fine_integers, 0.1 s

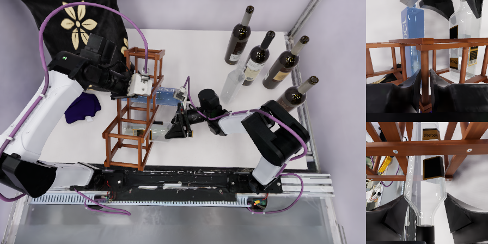R 190 33 91, -16 97 -20, 70 -3 -71, 66. L 281 138 219, 11 -59 -80, -97 11 -21, 12. Camera -32 -23 830, 33 0 -94, 1 -100 0
18988,3304,9060,-16077,-7986,-4227,6590,28061,13820,21864,17389,-20807,7934,1225

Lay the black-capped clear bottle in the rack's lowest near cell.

21368,5089,10150,-16021,-7782,-5844,2481,28075,13836,21869,17396,-20815,7930,0
